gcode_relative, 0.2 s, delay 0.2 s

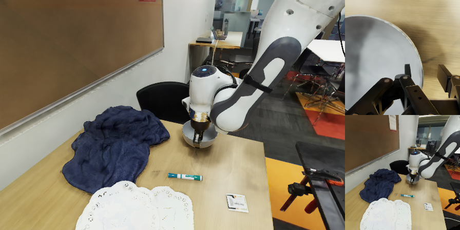R 572 -200 66, -1 -19 -98, -1 98 -19, 42. Camera 513 346 566, 26 -79 -56, -95 -32 1

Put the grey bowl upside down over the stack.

G91 G1 X-0.3 Y-0.8 Z-1.8
